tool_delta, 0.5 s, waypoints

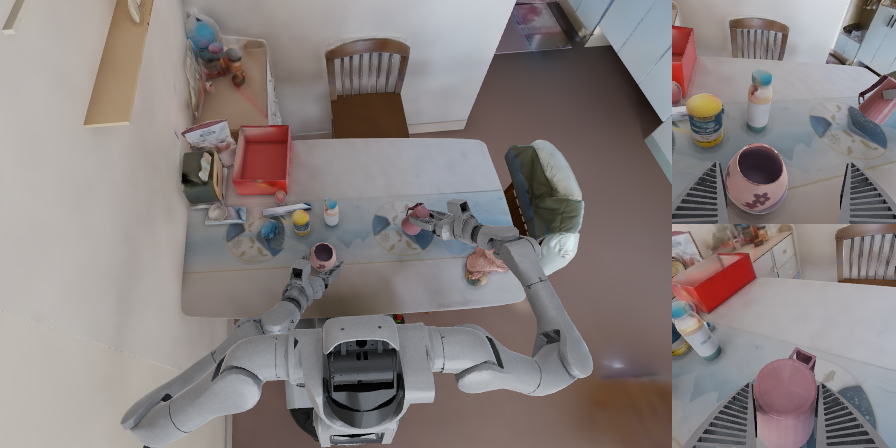R 288 1173 649, -54 61 58, 82 22 53, 61. L -48 1144 468, 32 56 77, 95 -18 -26, 118. Camera 1322, -1 88 47, 100 1 0

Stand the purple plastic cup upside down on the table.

R467550539498485468459 L438460538509505520502
